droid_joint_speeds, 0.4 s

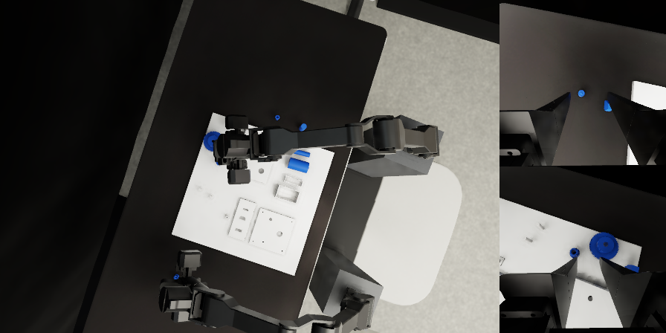R joints 25 131 105 -33 0 0, 512 -13 60, 48 22 -85, 42 -91 0, 34. L joints 13 120 88 -26 0 -3, 504 369 61, 51 12 -85, 28 -96 3, 57. Camera 414 40 1196, 2 -4 -100, -93 -38 0

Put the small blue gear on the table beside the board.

[0.09, 0.20, 0.26, -0.05, 0.00, -0.01, 0.60, 0.00, 0.00, 0.00, 0.00, 0.00, 0.00, 0.34]
